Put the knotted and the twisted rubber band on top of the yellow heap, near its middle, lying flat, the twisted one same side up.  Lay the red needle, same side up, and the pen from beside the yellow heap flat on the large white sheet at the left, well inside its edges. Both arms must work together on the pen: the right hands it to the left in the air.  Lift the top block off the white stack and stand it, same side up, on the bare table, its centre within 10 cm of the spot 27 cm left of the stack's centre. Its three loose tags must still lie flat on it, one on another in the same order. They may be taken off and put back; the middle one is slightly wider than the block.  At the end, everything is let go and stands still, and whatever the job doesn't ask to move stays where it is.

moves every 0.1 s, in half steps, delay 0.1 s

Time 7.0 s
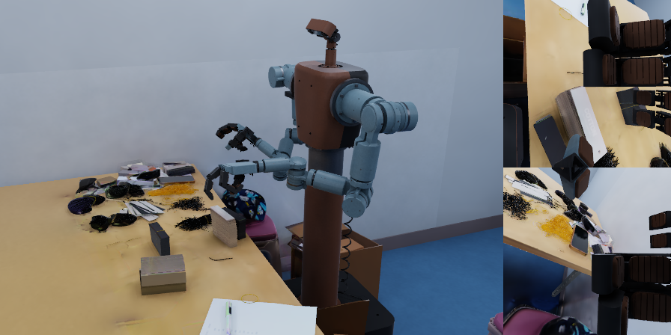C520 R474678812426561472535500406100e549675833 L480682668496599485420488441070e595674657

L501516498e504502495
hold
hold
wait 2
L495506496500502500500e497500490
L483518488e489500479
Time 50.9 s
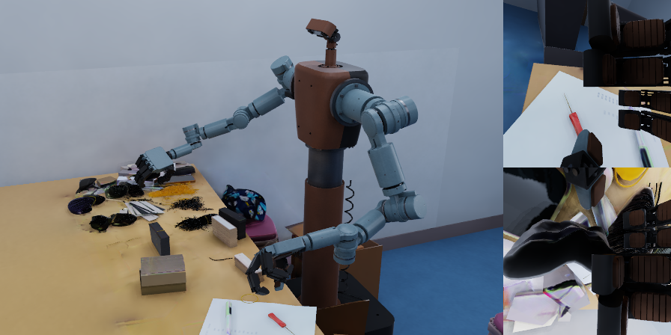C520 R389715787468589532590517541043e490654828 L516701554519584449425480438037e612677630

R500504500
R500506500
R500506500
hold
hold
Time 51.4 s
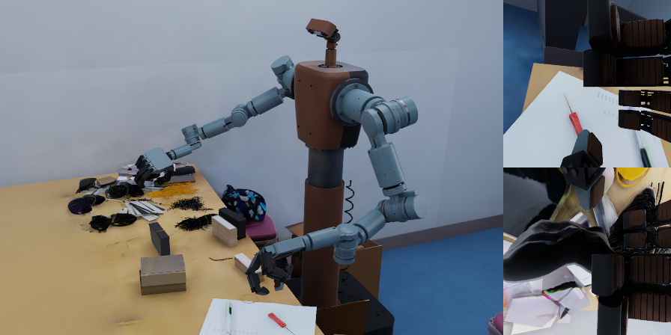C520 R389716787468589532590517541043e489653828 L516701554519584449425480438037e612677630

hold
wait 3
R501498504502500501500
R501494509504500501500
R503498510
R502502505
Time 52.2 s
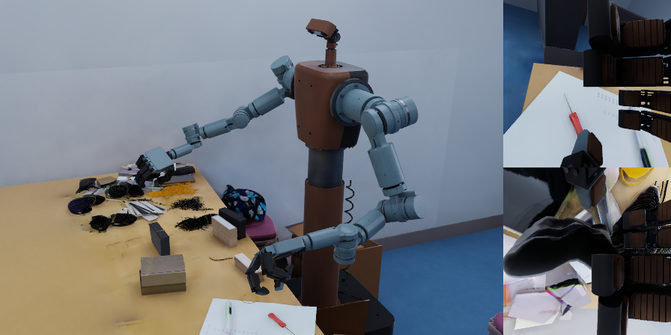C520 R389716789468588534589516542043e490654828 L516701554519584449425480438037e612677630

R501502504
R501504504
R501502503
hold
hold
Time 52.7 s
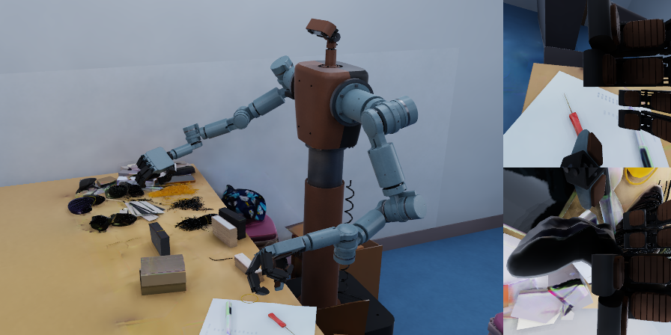C520 R390717790468588534589516542043e491655828 L516701554519584449425480438037e612677630

hold
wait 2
R500502500
R500504500
R500506500
R501506503
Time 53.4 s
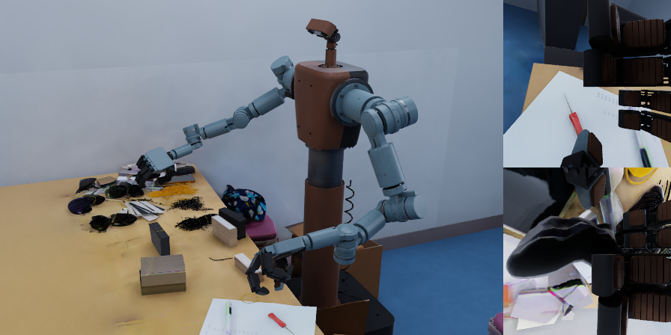C520 R390717789468589534589517541043e490654828 L516701554519584449425480438037e612677630

R500504500
R500506500
hold
hold
hold
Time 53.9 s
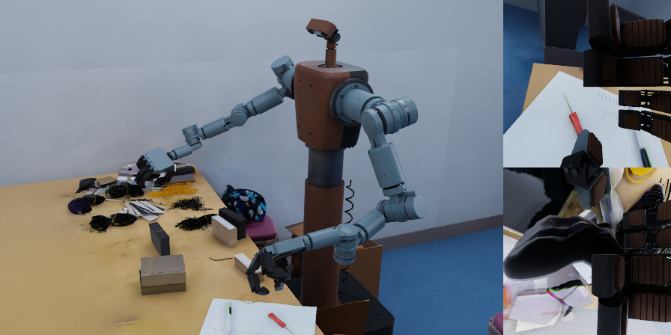C520 R389717789467588534589517541043e488652829 L516701554519584449425480438037e612677630

R500498500
hold
hold
hold
hold
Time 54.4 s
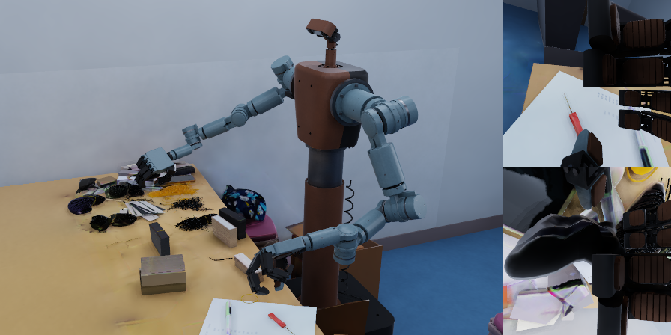C520 R389717790467588534589517542043e488652829 L516701554519584449425480438037e612677630

hold
hold
hold
R500500500506500502495
R502502501511500504495
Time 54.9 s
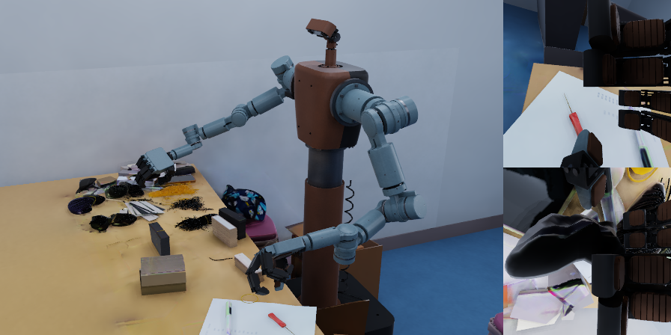C520 R389717790467588535589517542042e489653829 L516701554519584449425480438037e612677630

R504504499512498507491
R504504499512498509495
R504504499507498505500
R504504499503500503495
R501502503502502505494
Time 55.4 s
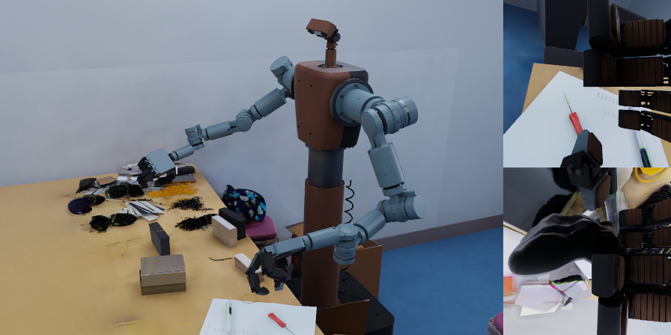C520 R390718790462582543588518544029e494658827 L516701554519584449425480438037e612677630

hold
R502502501500500500496
R501504503500500500495
hold
hold
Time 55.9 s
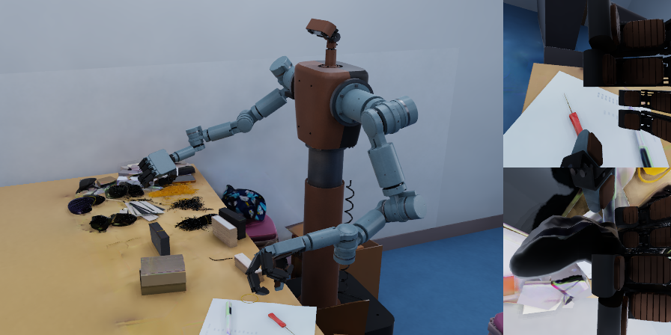C520 R390718790461582543588519544021e495659827 L516701554519584449425480438037e612677630

hold
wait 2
R499500497
R499500496499498502500
R499500496
R499502497497500501500
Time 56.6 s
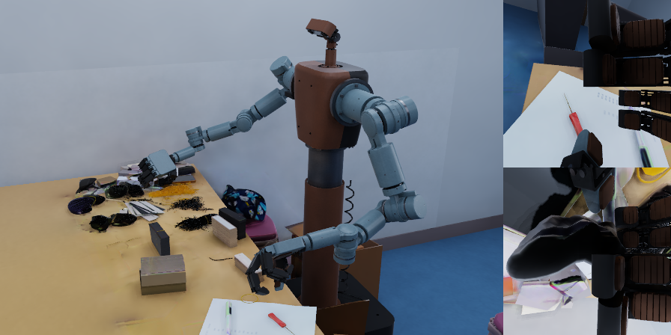C520 R390719790460581543588520544021e494658827 L516701554519584449425480438037e612677630

R499502496495502502500
R499500496
hold
R499502497497500501500
R499502497495502502500
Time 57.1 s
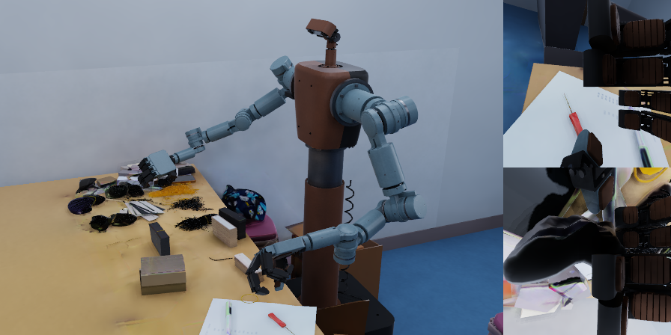C520 R390719789458581541587523543021e492656827 L516701554519584449425480438037e612677630

R498500495494502500500
hold
hold
hold
hold
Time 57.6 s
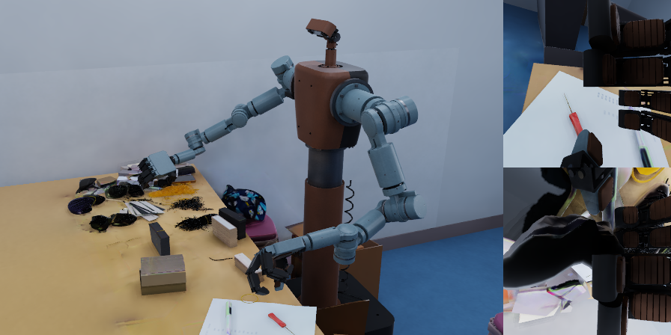C520 R389719788459582539588524542020e489654828 L516701554519584449425480438037e612677630

hold
R500494500
R499490502
R501492503500500500507
R504498499502500501507
R505498498
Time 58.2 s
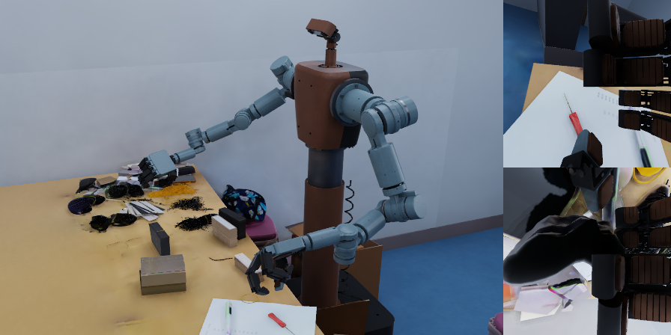C520 R390719789459582540588523542024e492656827 L516701554519584449425480438037e612677630

R505496498501498498500
R504498499
R502498501
R503500499
R504500499
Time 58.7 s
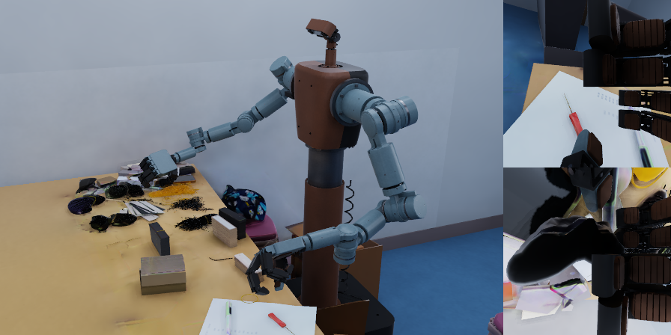C520 R391718789460583540588522543024e495659827 L516701554519584449425480438037e612677630

R504500499
R504500499500498500500
R504500499
R504500499
hold
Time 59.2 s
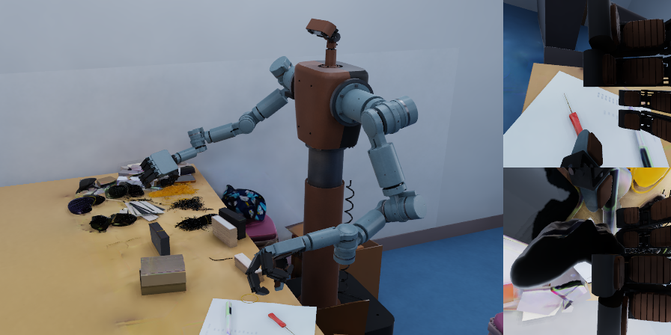C520 R393718789460583539587522544024e497660827 L516701554519584449425480438037e612677630

hold
hold
hold
R500502500500498500505
R499504502500498500505
R499504502
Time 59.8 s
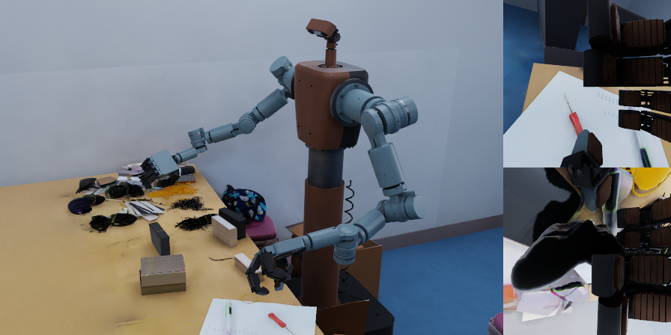C520 R393719788460583539587521544028e496660827 L516701554519584449425480438037e612677630

R500504500
R500506500
R500504500
R500504500
R500504500
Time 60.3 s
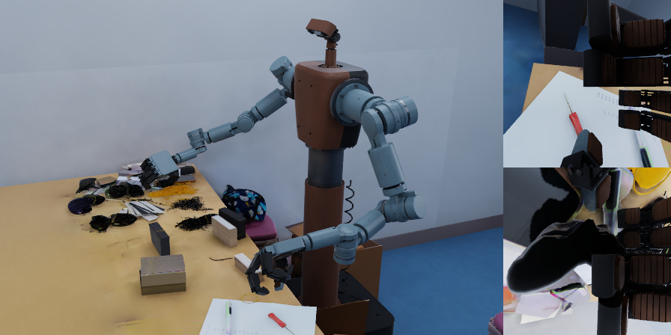C520 R392719788460583539587522544028e495658827 L516701554519584449425480438037e612677630

R502506501
R500506500
hold
R500500500
hold
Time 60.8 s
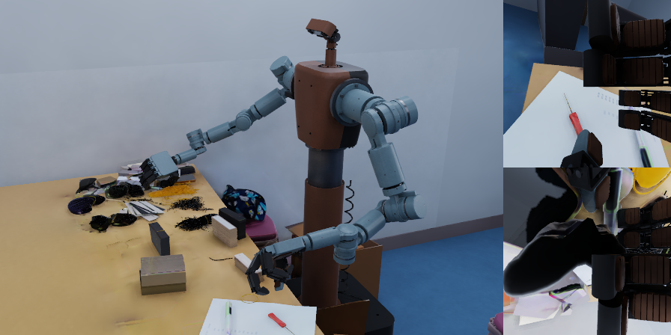C520 R392720788459583538587522544028e493657827 L516701554519584449425480438037e612677630

hold
hold
hold
R501502498502500501496
R501504498504500501500
hold
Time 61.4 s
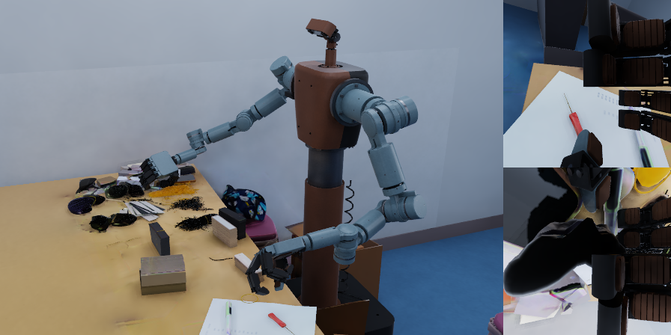C520 R392720788459582540587522544026e493657827 L516701554519584449425480438037e612677630

R501502498
R499504496499498504500
R499504496e481482506
R500502500499500497496
R501502498502500501495
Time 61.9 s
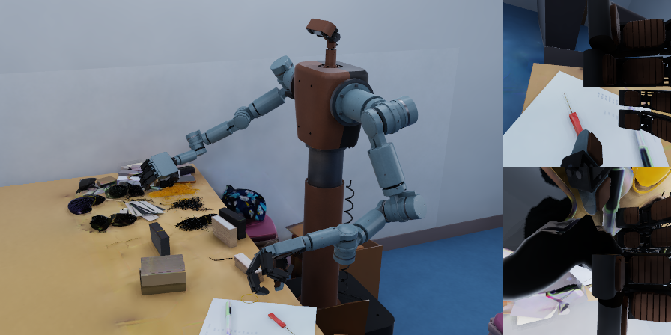C520 R392720787457582539586524545024e491655828 L516701554519584449425480438037e612677630

hold
R501504498499498502500e482484502
R501504498e480484501
hold
hold
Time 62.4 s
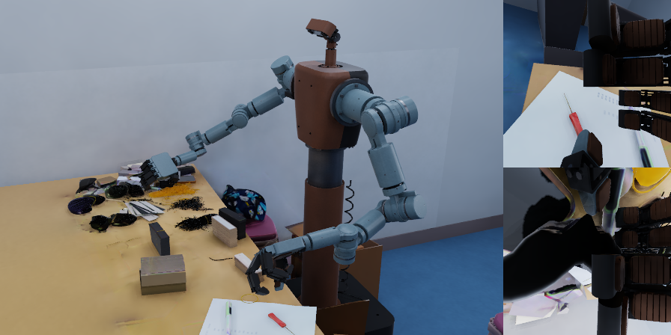C520 R392720787456581539586525545021e489654828 L516701554519584449425480438037e612677630

hold
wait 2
R500500500
R500498500
R500498500500498500496
R501498498
